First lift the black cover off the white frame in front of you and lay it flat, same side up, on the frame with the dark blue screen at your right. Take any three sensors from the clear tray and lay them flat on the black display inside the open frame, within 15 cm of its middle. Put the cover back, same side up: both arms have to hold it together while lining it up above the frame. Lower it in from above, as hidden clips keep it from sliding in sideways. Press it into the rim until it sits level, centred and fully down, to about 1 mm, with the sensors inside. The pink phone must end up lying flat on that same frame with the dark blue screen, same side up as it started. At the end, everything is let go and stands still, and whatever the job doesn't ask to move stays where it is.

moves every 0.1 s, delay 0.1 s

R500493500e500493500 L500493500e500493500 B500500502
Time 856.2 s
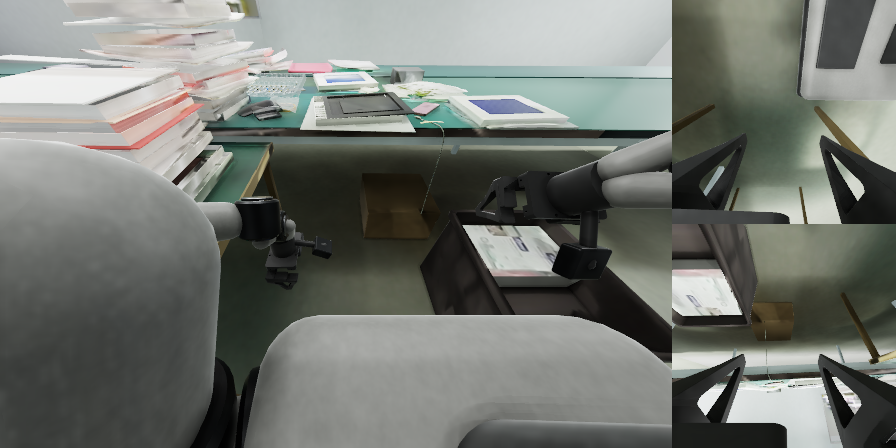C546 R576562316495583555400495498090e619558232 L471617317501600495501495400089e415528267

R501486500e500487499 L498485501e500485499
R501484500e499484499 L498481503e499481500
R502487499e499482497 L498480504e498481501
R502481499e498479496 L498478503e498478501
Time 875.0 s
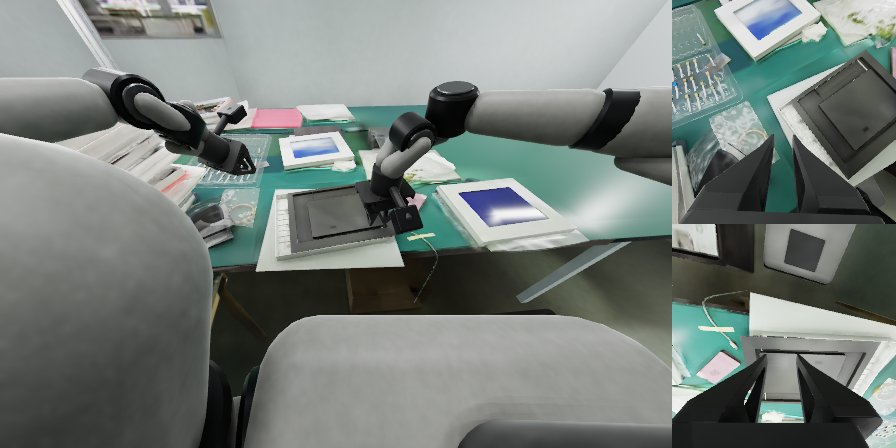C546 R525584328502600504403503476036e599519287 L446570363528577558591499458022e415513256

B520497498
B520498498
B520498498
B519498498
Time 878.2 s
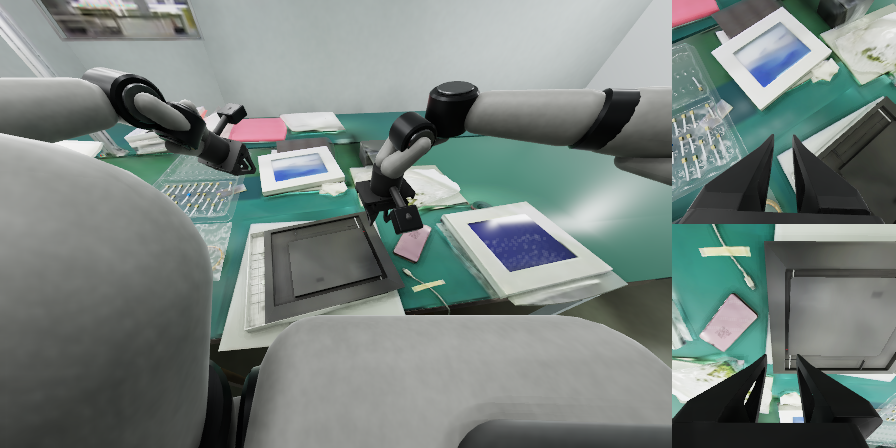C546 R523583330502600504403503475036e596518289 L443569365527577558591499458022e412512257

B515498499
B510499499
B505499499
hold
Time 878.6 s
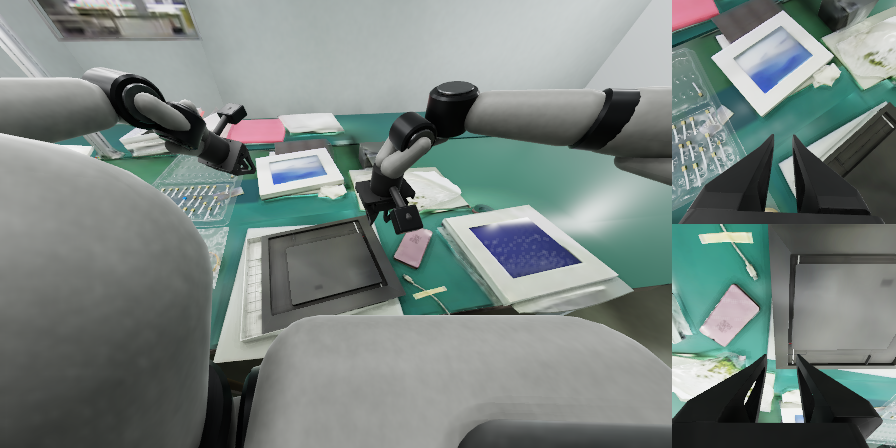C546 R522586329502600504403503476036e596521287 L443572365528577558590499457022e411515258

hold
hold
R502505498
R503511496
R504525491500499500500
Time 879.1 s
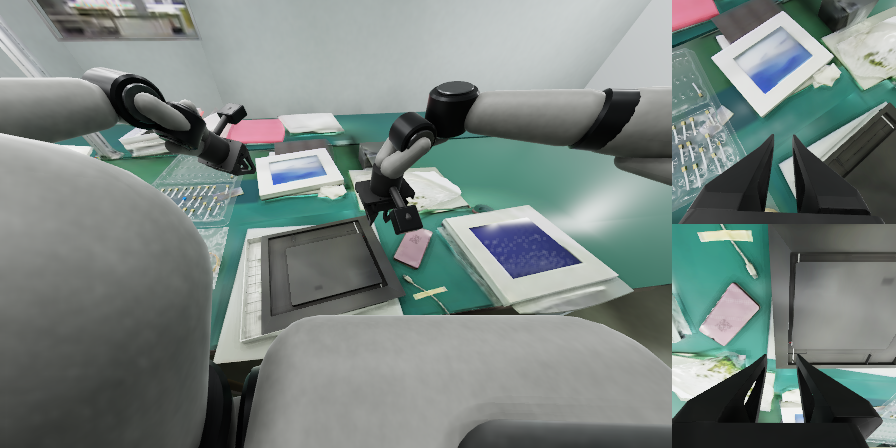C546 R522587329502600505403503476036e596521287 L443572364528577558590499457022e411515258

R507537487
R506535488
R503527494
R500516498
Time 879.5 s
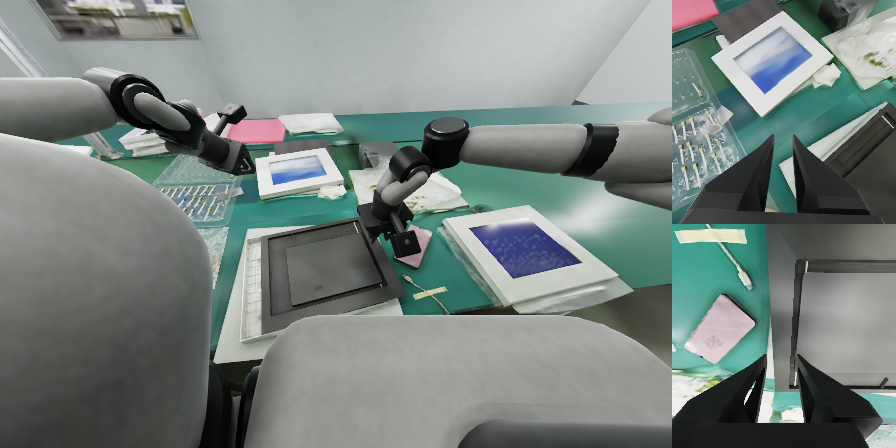C546 R524598326502600504403503475036e598526287 L443572364528577558590499457022e411515258

R499511497
R499505498
R500502499
hold
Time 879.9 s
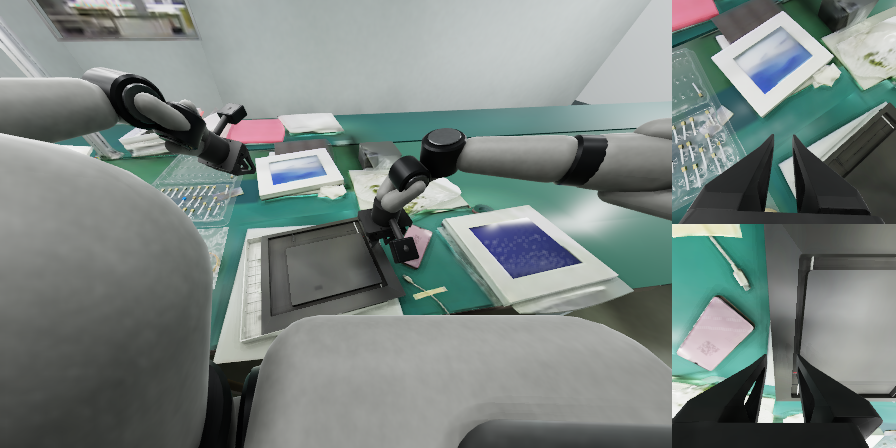C546 R525602326502600504403503476036e599529287 L443572364528577558590499457022e411515258

hold
hold
hold
hold
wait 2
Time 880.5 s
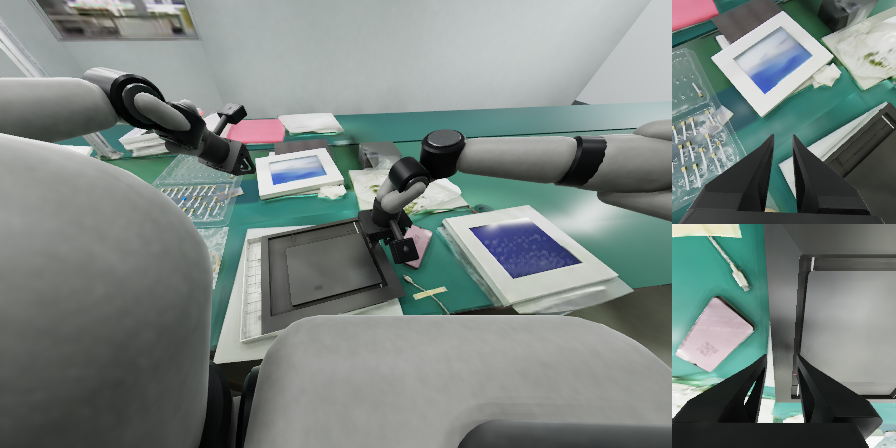C546 R525603326502600504403503476036e599529287 L443572364528577558590499457022e411515258

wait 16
R499501499
R499504499500499501500
R499506499
R499507499
R500506499
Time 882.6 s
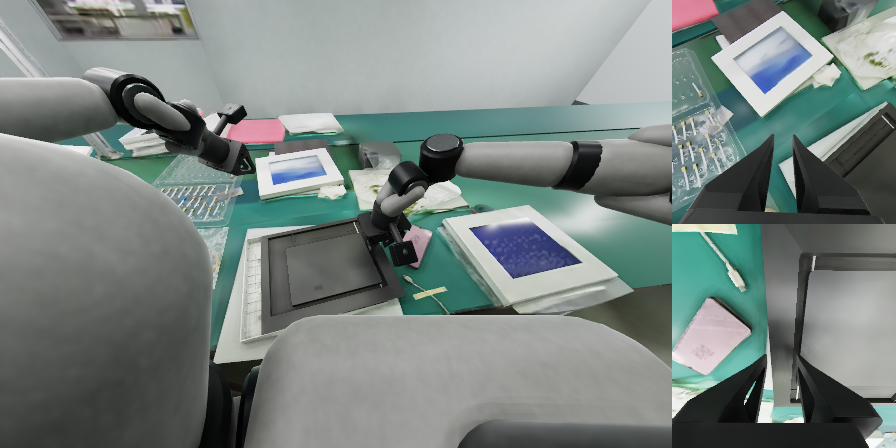C546 R525605325501600504403502475036e599530287 L443572364528577558590499457022e411515258

R499505499
R499502501
hold
R500499501500501500473
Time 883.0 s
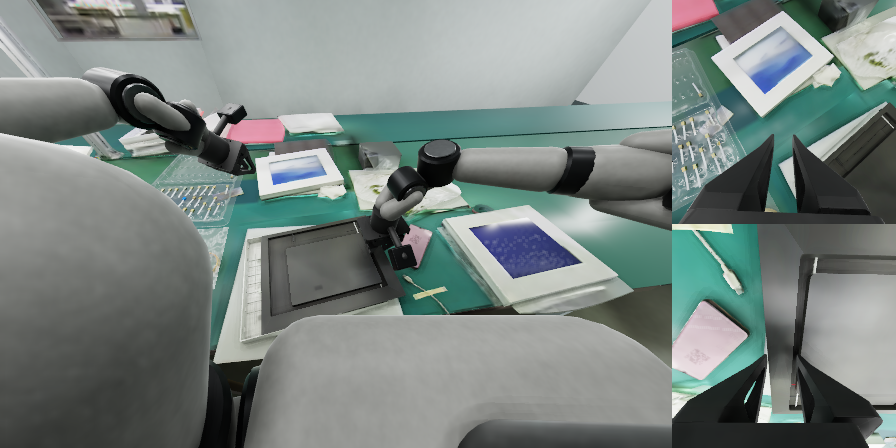C546 R524607325501600504403502475036e599531288 L443572364528577558590499457022e411515258

R500499501500501500473
R500499501500501500485
R500499501500500500485
R500499501500500500485
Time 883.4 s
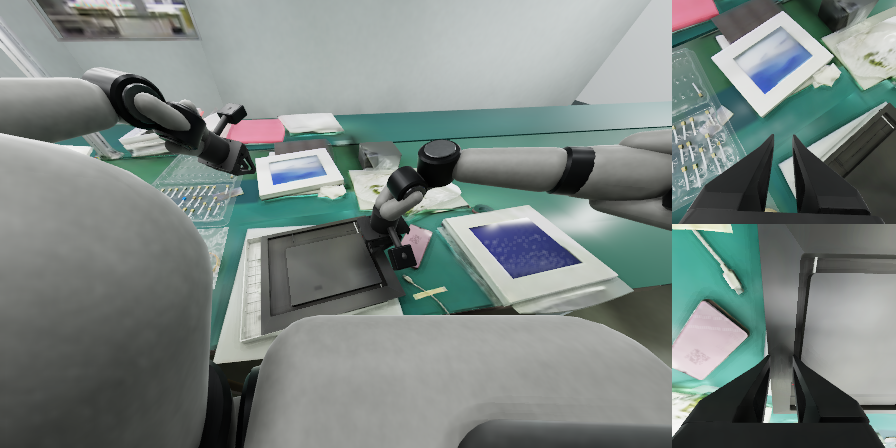C546 R524607325501600504403502475025e599531288 L443572364528577558590499457022e411515258

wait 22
R501496500 L498500501
R501492500 L495502502500499500500
R501483501 L487505505500496500500
R500475499 L480508508500494500500
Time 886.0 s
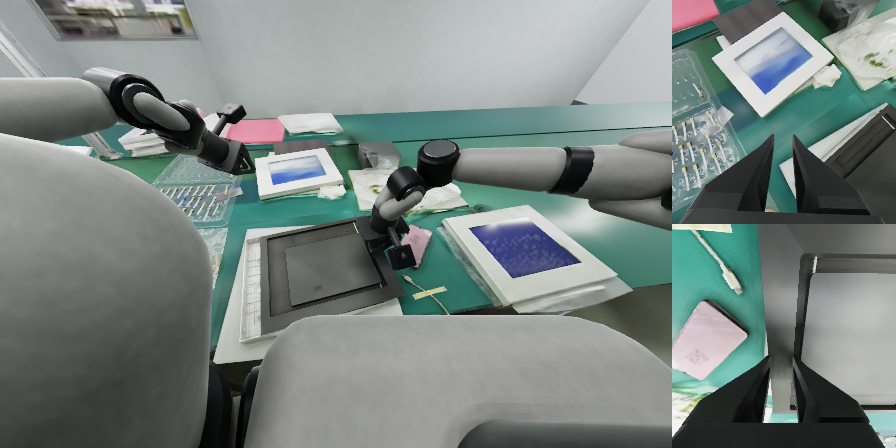C546 R524607325501600504403502475025e599531288 L443572365528577558591499458022e411515258

R504467500 L477513509499494500500
R507462502 L477514509500494500500
R529471498501505500490 L477512509501494501500
R549482494501510500490 L476512509500494501500
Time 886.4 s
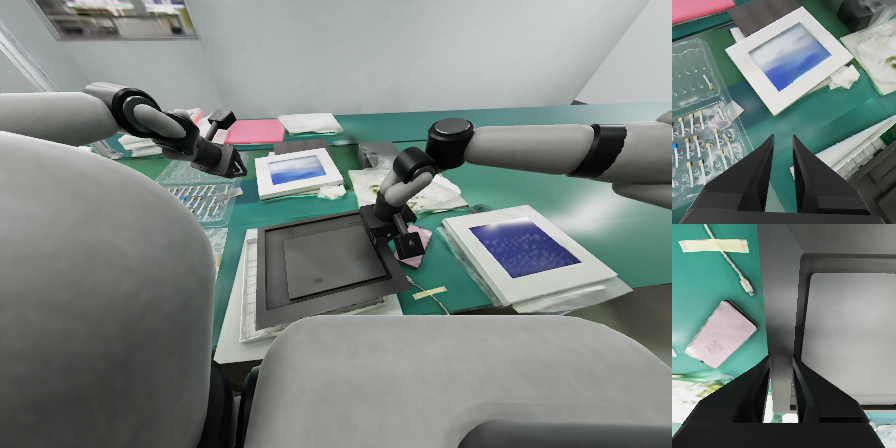C546 R526597324501600502403501476025e600525284 L434577368523577560594499465022e411518260

R566491491500514500490e532486448 L475512509500494501500
R568494490500514500490e528487446 L477512510500494500500
R569498489500514500490 L477513509500494500500
R571498489500514500490 L476513509500493501500
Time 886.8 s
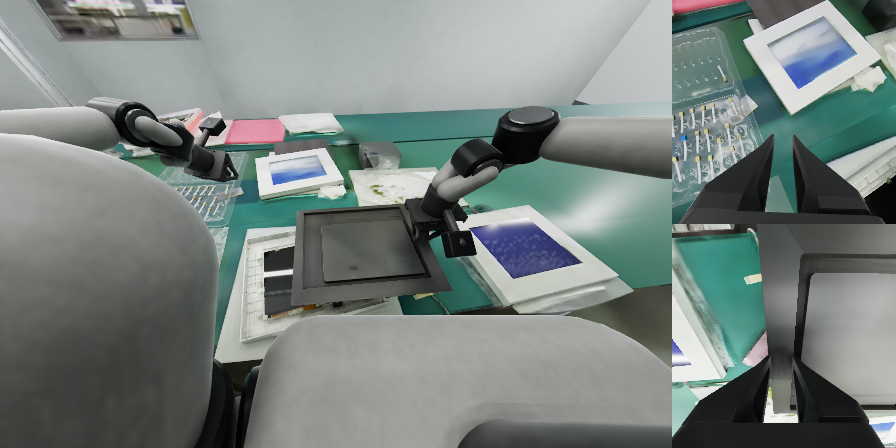C546 R551594321500600503400501494025e610519266 L425582372518577561596499473022e411521262

R569496488500513500490 L476512509500493501500
R569496489500513500490 L477512509500494500500
R571496492500514499490 L477512509500494500500
R570495492500515499490 L477513508500494501500
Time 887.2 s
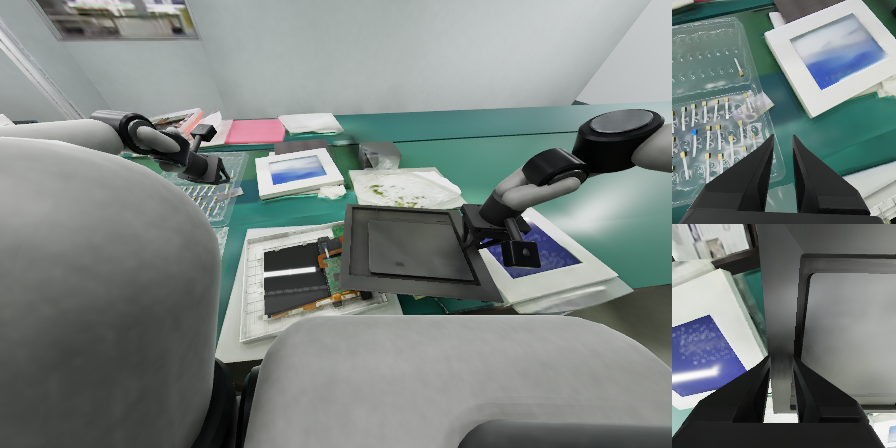C546 R578594317500600502401500512025e612512249 L415587375512577563598499482022e411524265

R569495491501514500490 L478513509500494501500
R568495490501513500490 L477513509500494500500
R569495490500514500490 L476513509500494500500
R568495491500514500490 L477513508500494500500
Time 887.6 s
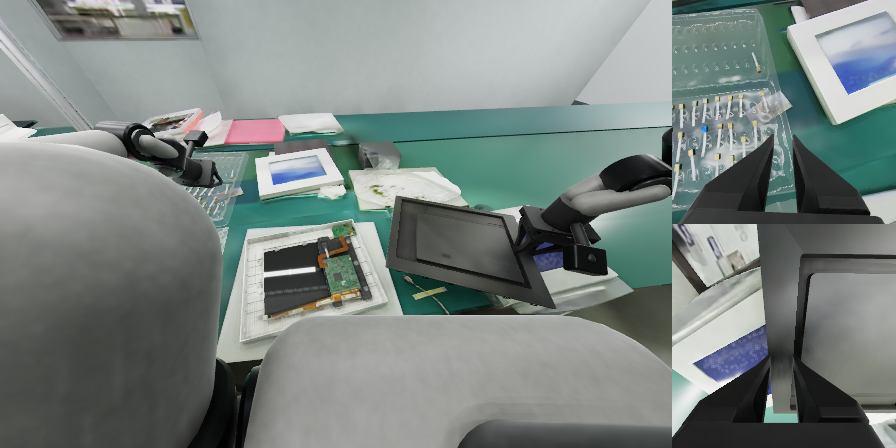C546 R606594313500600502405499531025e611509241 L406592379506577563600500491022e411528269

R567496490500514500490 L479513508500495500500
R566496490500513500490 L479513509500495500500
R557501492500511500490 L481514508500494500500
R546507494500509500490 L485516507500494500500
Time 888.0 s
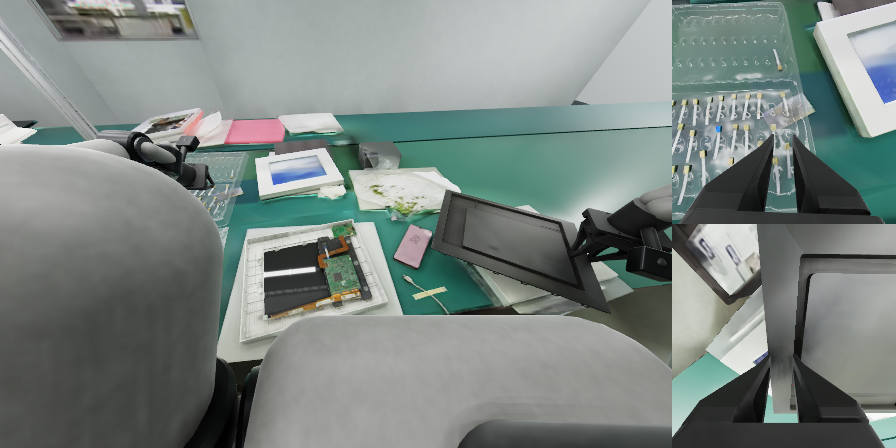C546 R630594309500600502412499548025e612509241 L398596382501577564600500498022e412532273

R521519498500504501490 L490516506500497500500
R504527501 L491514505
R497522502 L495513504
R497515500 L498513504
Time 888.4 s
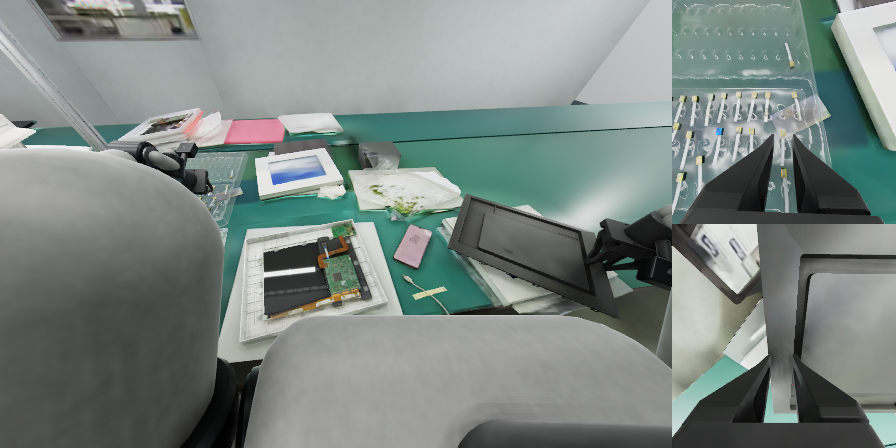C546 R643602308501600502417500555025e613513246 L393603385498577564600500503022e413537277

R498508502 L499515503
R499506502 L500514503
R499503502 L500510502
R498499501 L500506501
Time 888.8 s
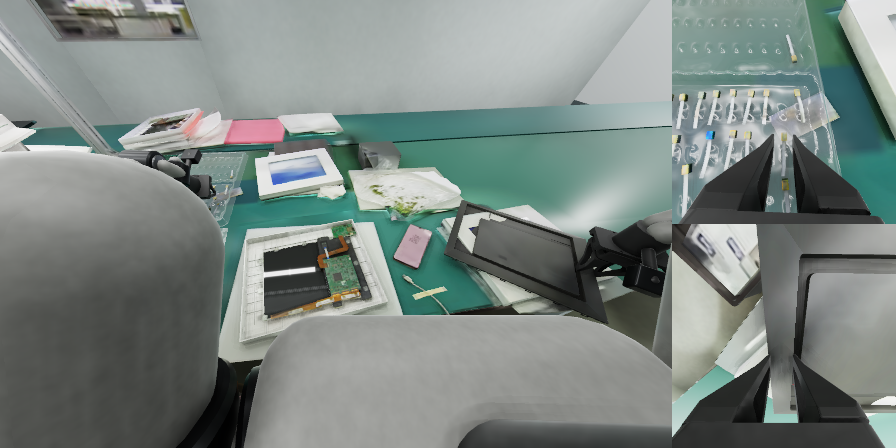C546 R643606308501600502417500555025e614514247 L393608386498577564600500503022e414540279

R498498501500500500514 L498502501
R499498501500500500511 L498500500
R499498500500500500509
R499497500
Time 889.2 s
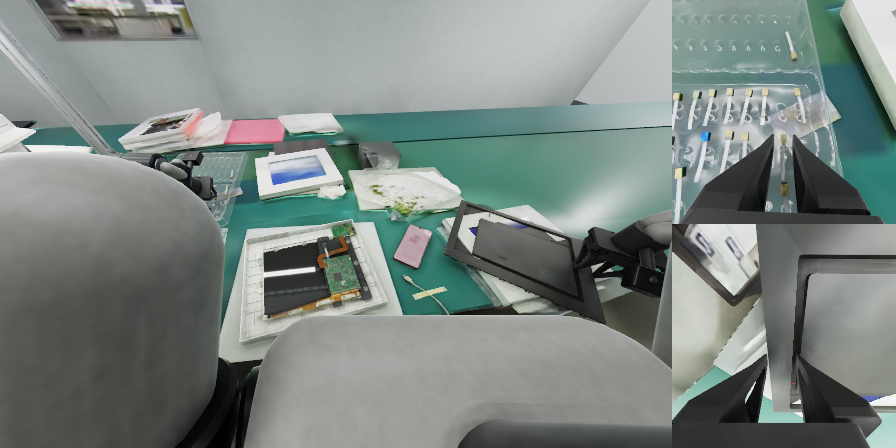C546 R643607308501600502416499555035e614514247 L393609386498577564600500503022e415541279

R499495500
R499493500
R499488500
R499483501
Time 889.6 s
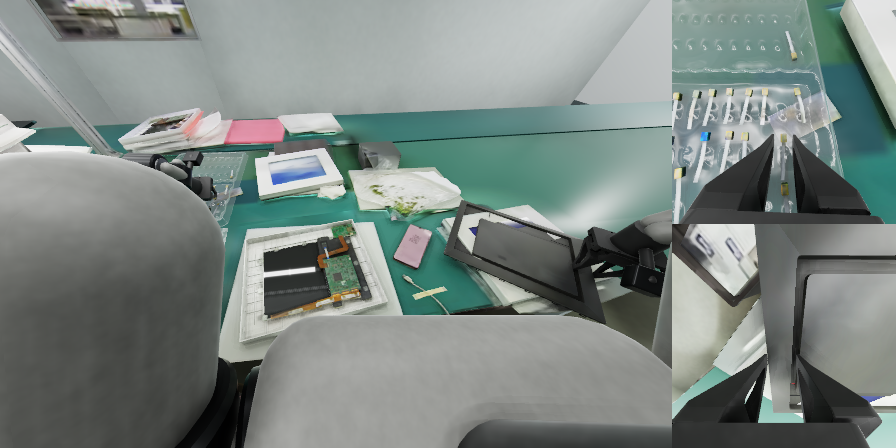C546 R643606308500600502417499555035e614514247 L393610386498577564600500503022e415541279

R500479501
R501475501
R502479502
R502485501e499489498
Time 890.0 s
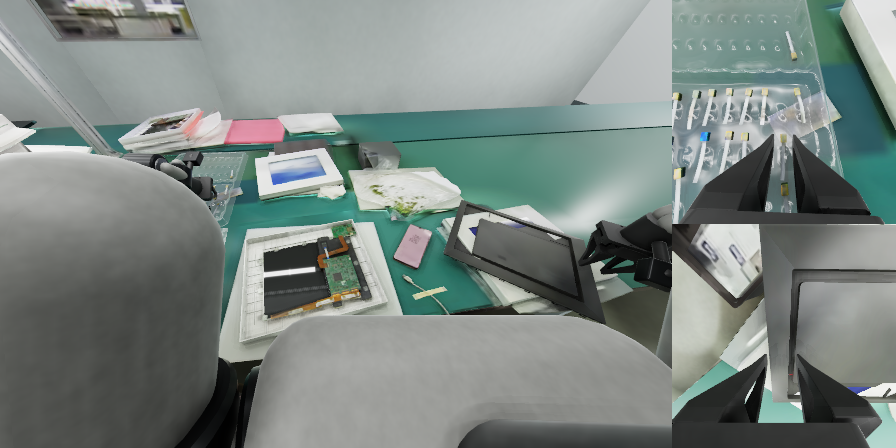C546 R642601307499600501416499555035e613513246 L393610386498577564600500503022e415542279

R501492500e500491499
R500499494
R501506489497501500500
R499502496
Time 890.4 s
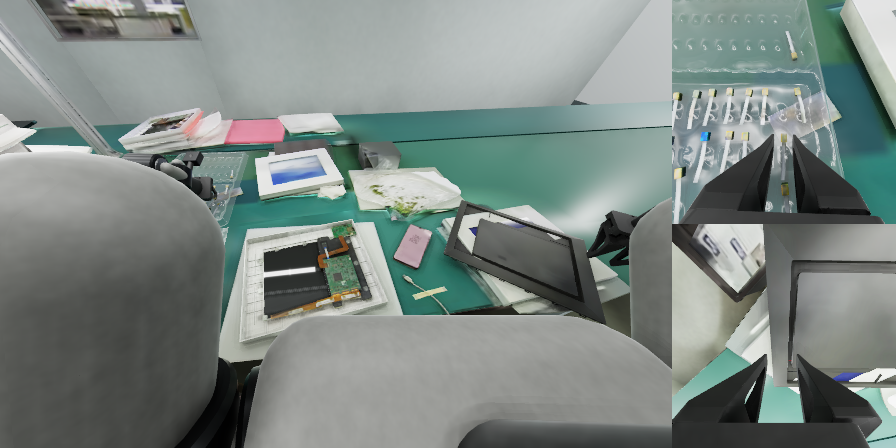C546 R643596309501600502416500555035e613510245 L393610386498577564600500503022e415542279

R499498501
R499498500
R499498500
R499498501
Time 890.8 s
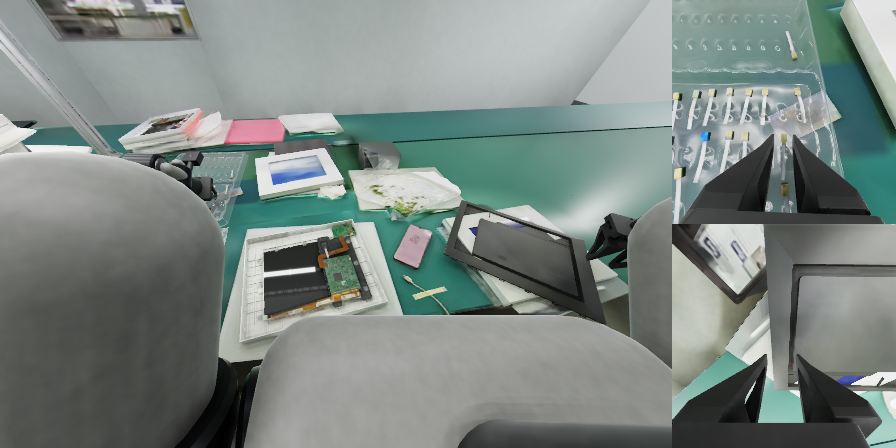C546 R643597308501600502416500555035e613510245 L393610386498577564600500503022e415542279

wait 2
L500501501
L500503502
L500504501
L501505500
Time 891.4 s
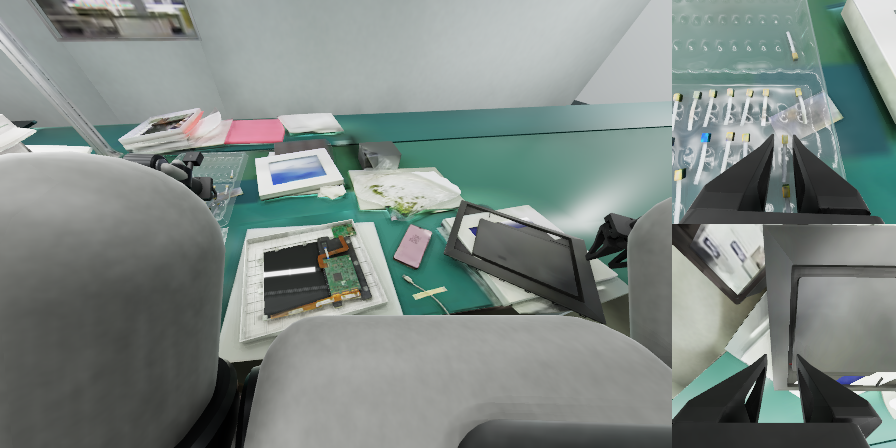C546 R643597308501600502416500555035e613510245 L392610387498577564600500503022e415542280

L500505500
L499505500
L500505500
L500505500
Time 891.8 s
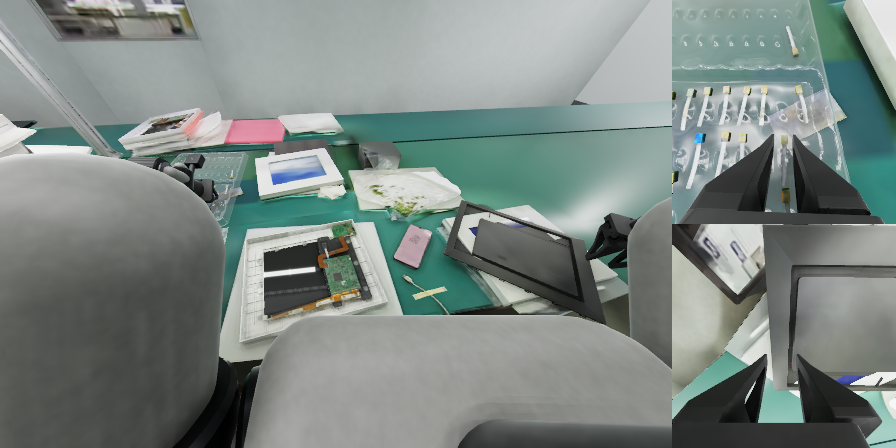C546 R643597308501600502416500555035e613510245 L392612387498577564600500503022e415543280

L500505501
L500505500
L501506499
L501508498
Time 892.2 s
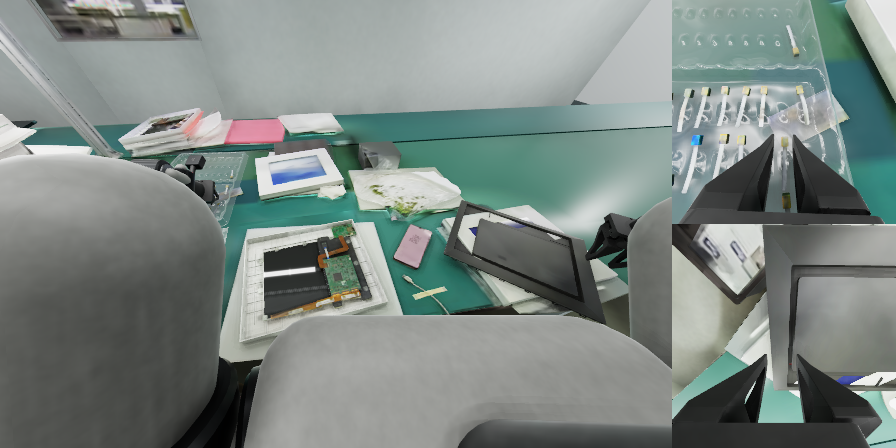C546 R643597308501600502416500555035e613510245 L392613387498576565600500503022e415544280

L500500500500500500500
L500500500
hold
hold
L500501499500500500485
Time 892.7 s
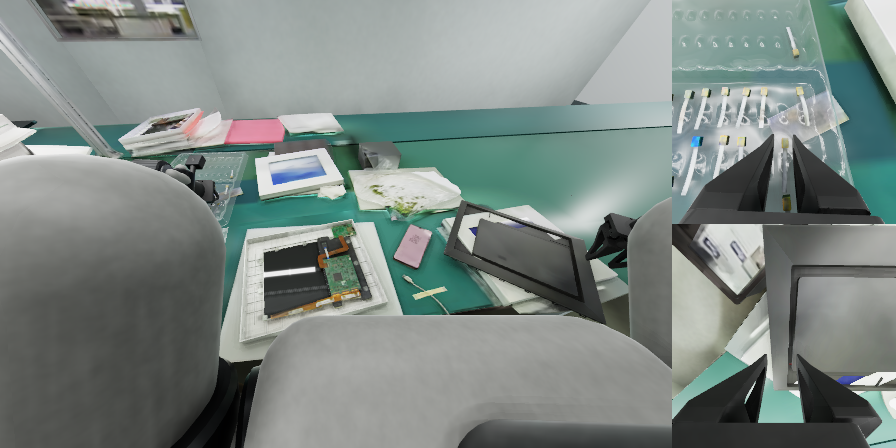C546 R643597308501600502416499555035e613510245 L392613388498576565600500503022e415544280

L500501499500500500485
L500500499499500500495
hold
hold
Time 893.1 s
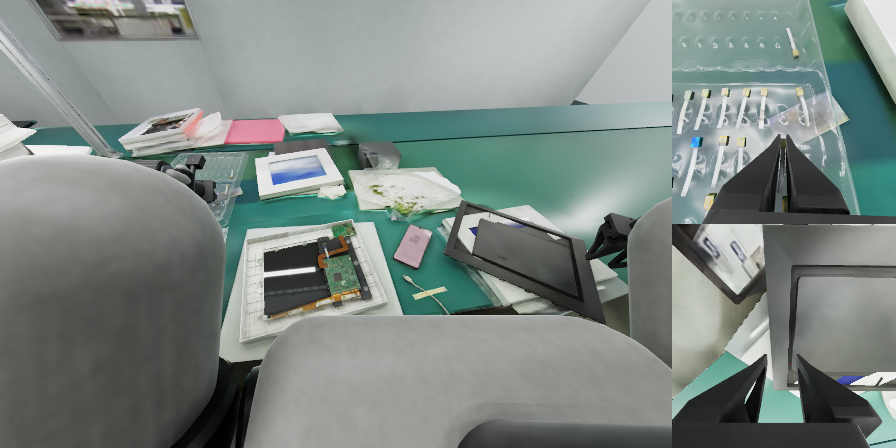C546 R643597308501600502416499555035e613510245 L392613388498576565600500503007e415544280

hold
L500499500500500500506
hold
L500494500
L500490500
L501479499
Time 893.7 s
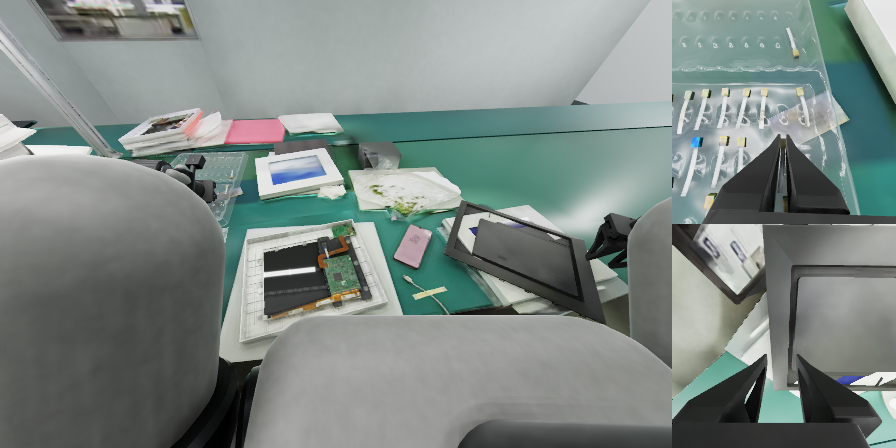C546 R643597308501600502416499555035e613510245 L392613388498576565600500503007e415544280

L501470499
L510465496501505500500
L515467490502509501500
L531482476501517500500
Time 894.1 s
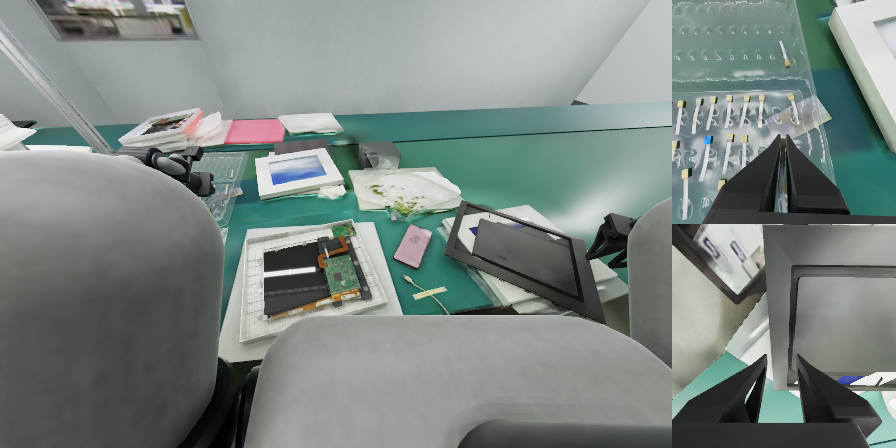C546 R643597308501600502416499555035e613510245 L395605386501577564600500498007e414539277

L541492467500523500500
L544495463500525500500
L542494464501525501500
L542495464501525501500
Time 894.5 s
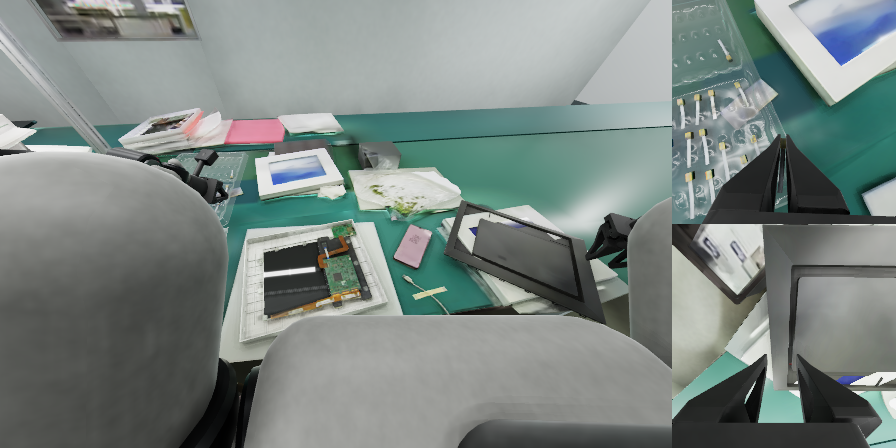C546 R643597308501600502416499555035e613510245 L413603373523577560594499466007e410530266

L544495464500525500500
L545494465500525500500
L545493466501525500500
L546494465501525500500
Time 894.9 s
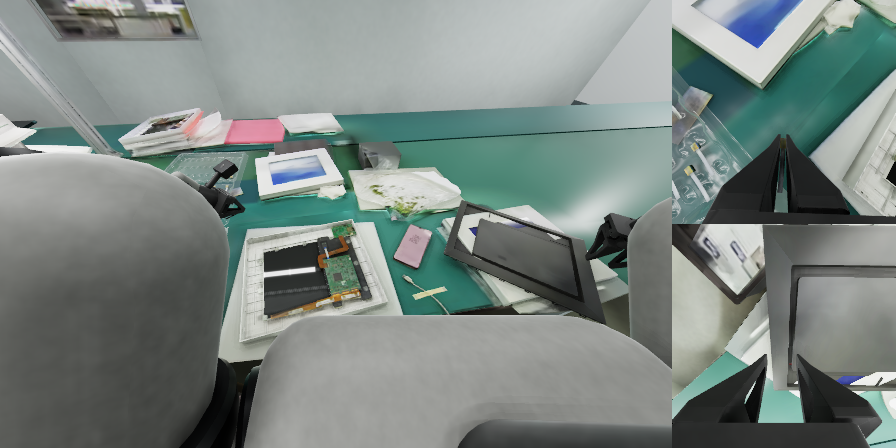C546 R643597308501600502416499555035e613510245 L431603359543577548576499435007e409523258

L547494464501525500500
L547494465501525500500
L548494465501526500500
L548495464500526500500
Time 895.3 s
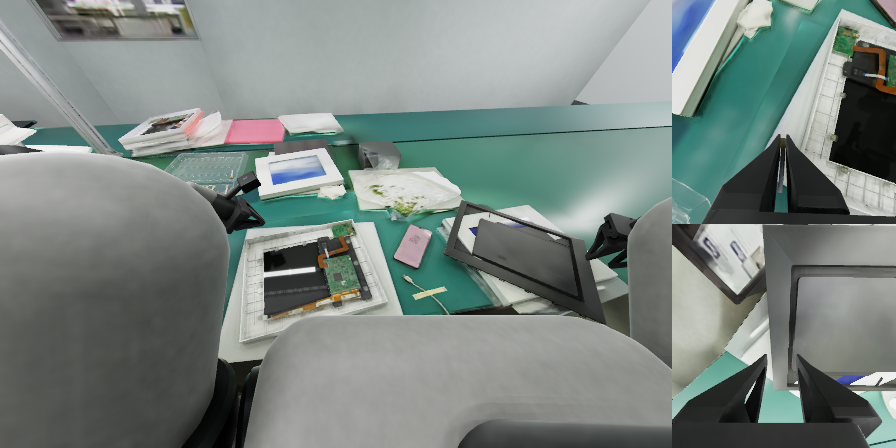C546 R643597308501600502416499555035e613510245 L450602344557577530547499412007e409519253

L548495464500526499500
L548494464501526499500
L548495464501526499500
L544499468500523499500
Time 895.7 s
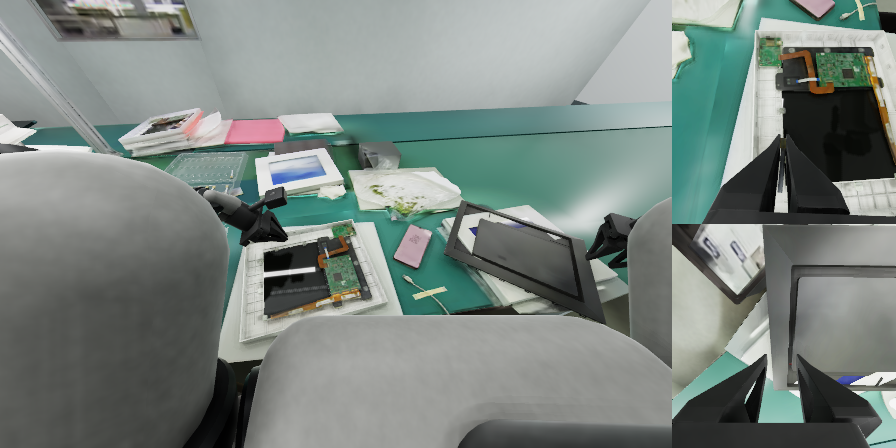C546 R643597308501600502416499555035e613510245 L468602329563577507513499401007e410519253

L537504474500519499500
L524512484500511499500
L512518493500504498500
L505517496
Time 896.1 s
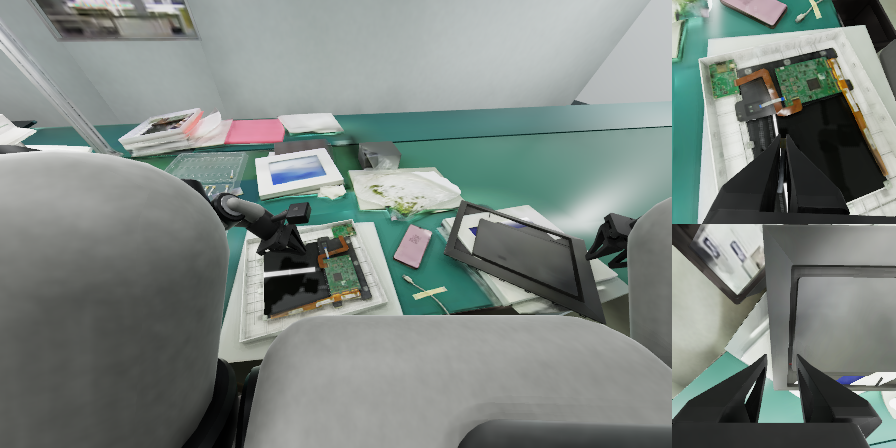C546 R643597308501600502416499555035e613510245 L479604322563578494492500400007e409522255

L502512499
L502504501
hold
L501498500
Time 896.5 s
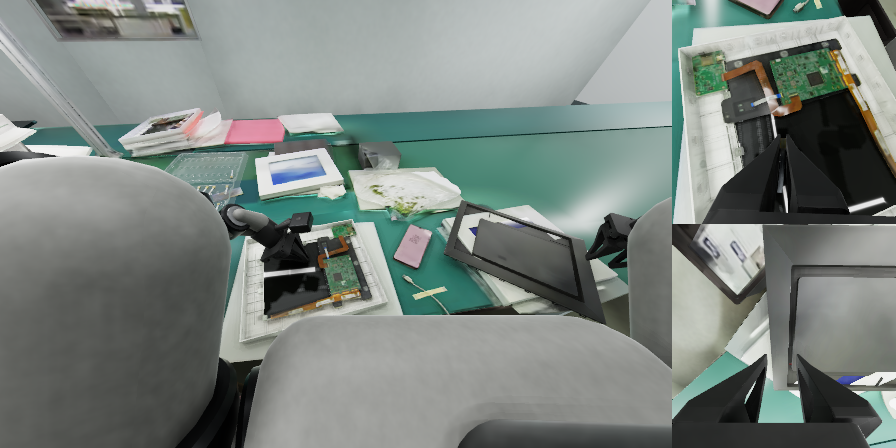C546 R643597308501600502416499555035e613510245 L480610320563577493491498400007e409525257

L501498500
L501498500
hold
hold
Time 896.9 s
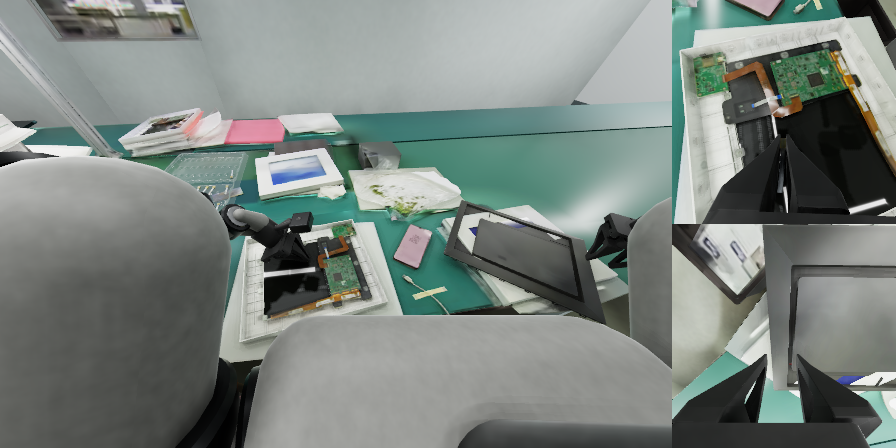C546 R643597308501600502416499555035e613510245 L480610321564577493491499400007e409525257

hold
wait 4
L500498500501500500514
L500497500501501500514
L500498500500501501510
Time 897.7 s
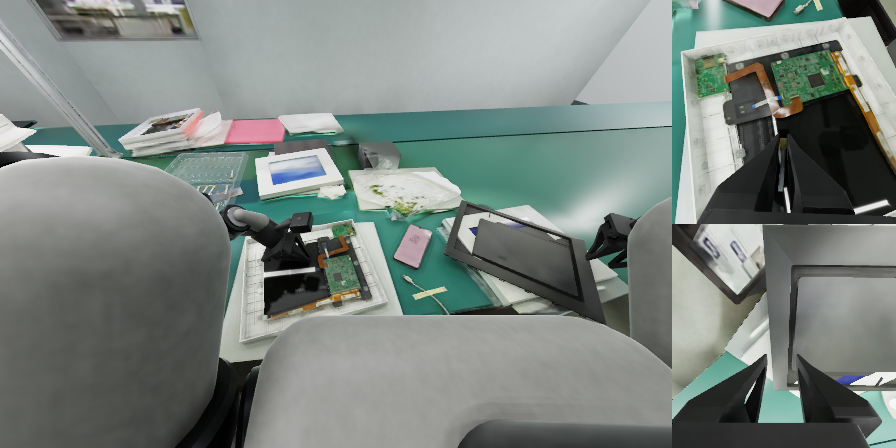C546 R643597308501600502416499555035e613510245 L480610321564576494491500400014e409525257

L500498500
L500489501
L500480500
L495474505500497500500
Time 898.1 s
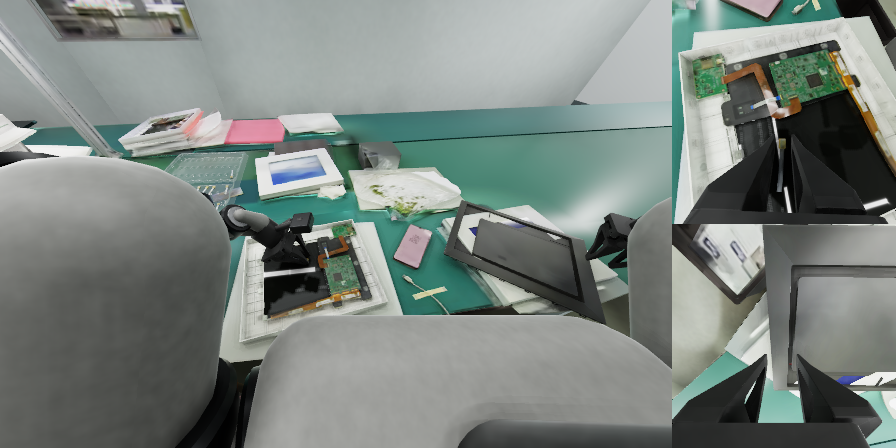C546 R643597308501600502416499555035e613510245 L481609320564577493490499401020e409525257

L487473511501493500500
L472482519501484501500
L464490525500477501500
L457496530500474501500
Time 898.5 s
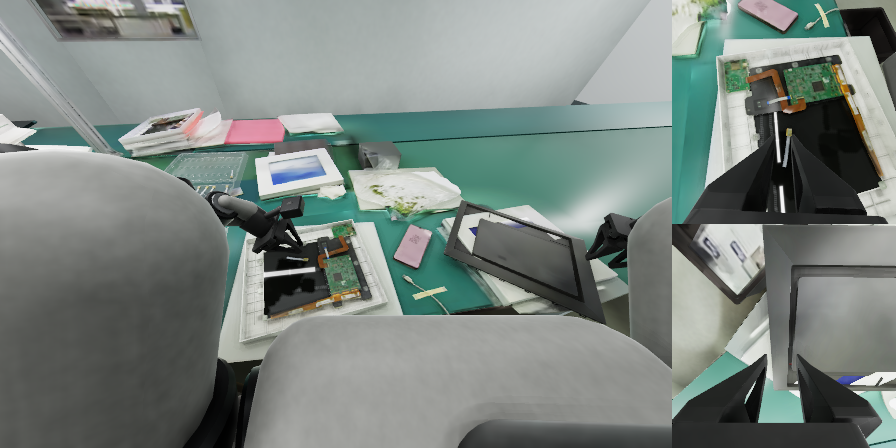C546 R643597308501600502416499555035e613510245 L475602324565576502504499400020e410519252

L454497531501474501500
L455496531501474501500
L455495530500474501500
L455495531501474501500
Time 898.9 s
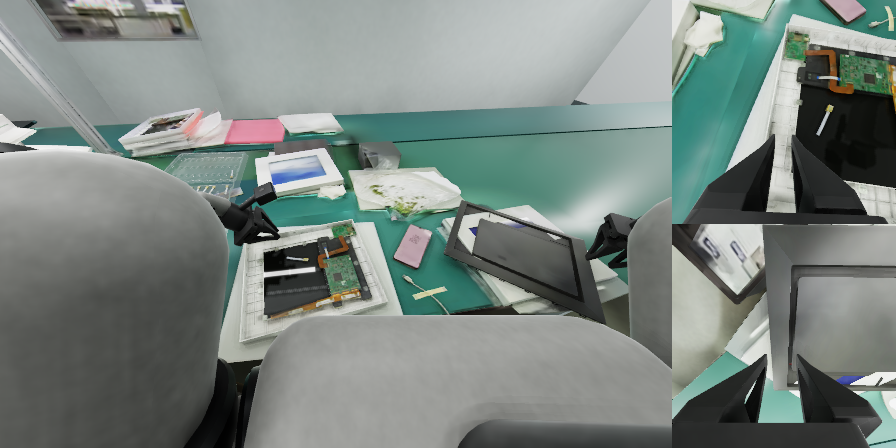C546 R643597308501600502416499555035e613510245 L458602336560576525540499408020e410517250

L456495531501474500500
L456495530501474500500
L457495530501475501500
L460496530500476500500
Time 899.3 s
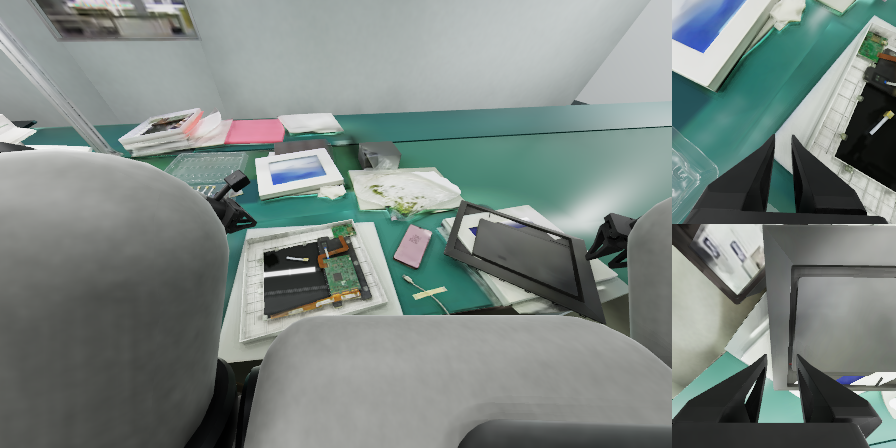C546 R643597308501600502416499555035e613510245 L439602347545577545571500430020e410517251

L461496530500475499500
L459496530501475500500
L461497529501476500500
L461496530500475499505
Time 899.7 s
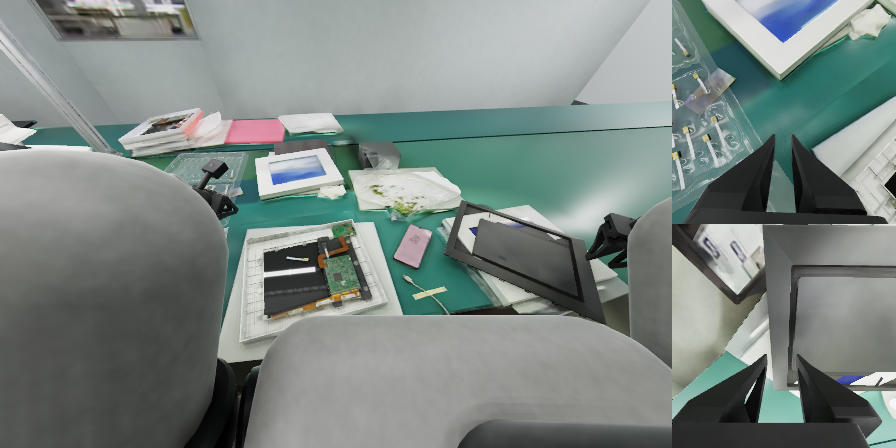C546 R643597308501600502416499555035e613510245 L424601358528577558589501455020e409520254

L461499528500475499505
L463500527500476499500
L464502526500475499500
L477509521500484498500
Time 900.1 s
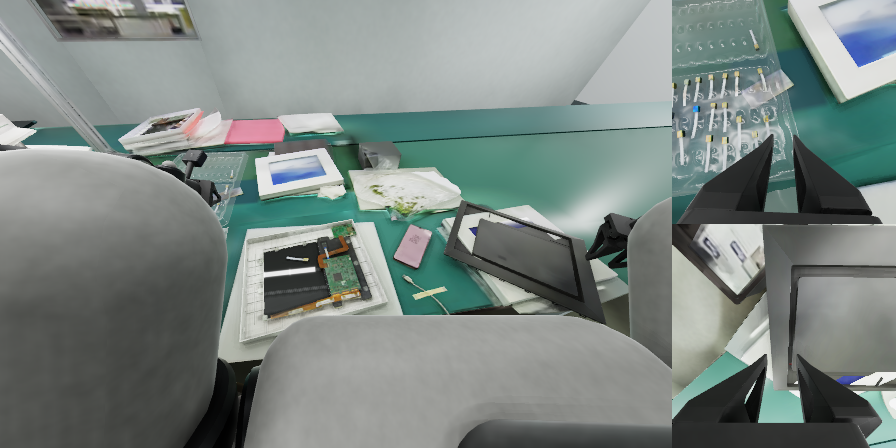C546 R643597308501600502416499555035e613510245 L405600370503576565600502494024e409526263

L489516516500492498500
L498521508499497498500
L501518506
L500510504e504502508
